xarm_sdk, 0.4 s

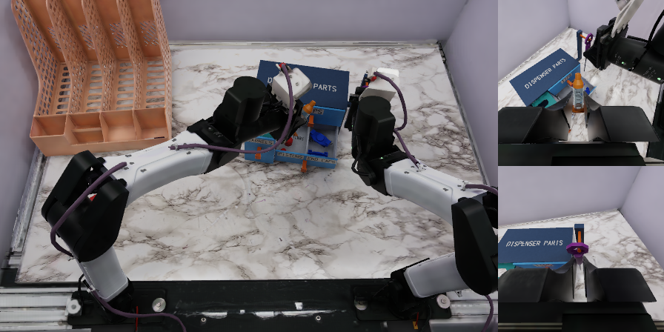R 410 -240 169, 96 -19 -19, -19 -98 0, 14. L 348 -88 211, 54 -80 -26, -83 -55 0, 21. Camera -178 32 917, 50 -1 -87, -2 -100 1
right.set_servo_cartesian([410.5, -240.2, 169.4, -178.7, -78.8, -12.2])
right.set_gripper_position(135)
left.set_servo_cartesian([347.5, -88.0, 210.6, 179.2, -75.0, -55.5])
left.set_gripper_position(193)

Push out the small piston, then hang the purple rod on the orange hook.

right.set_servo_cartesian([421.1, -243.9, 167.0, -179.7, -78.9, -11.2])
right.set_gripper_position(0)
left.set_servo_cartesian([347.6, -88.0, 210.5, 179.1, -75.0, -55.5])
left.set_gripper_position(3)
